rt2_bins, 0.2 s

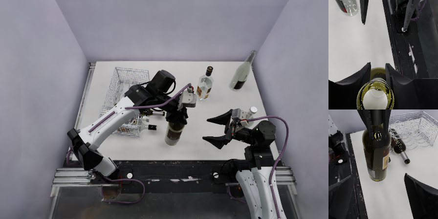R 142 -141 272, 33 94 0, 94 -33 -4, 83. L 174 -46 298, -18 -84 -51, -98 17 7, 27. Camera -158 46 961, 49 -1 -87, -1 -100 0

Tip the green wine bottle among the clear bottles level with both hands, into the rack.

0 127 127 128 127 127 129 0 128 128 128 128 128 128 255
